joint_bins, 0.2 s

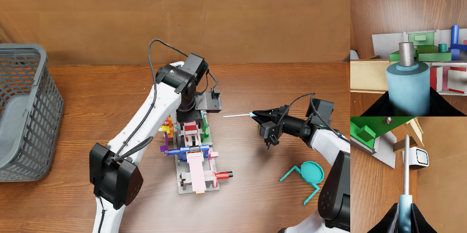R joints -20 104 58 -9 -64 -120, 414 -237 145, 55 76 -35, 50 4 86, 13. L joints -31 125 125 -75 5 53, 402 -15 185, 18 -20 -96, -98 -9 -16, 38. Camera 20 36 866, 48 0 -88, -2 -100 -1

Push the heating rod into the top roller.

128 128 128 128 128 128 0 128 129 129 127 127 128 72
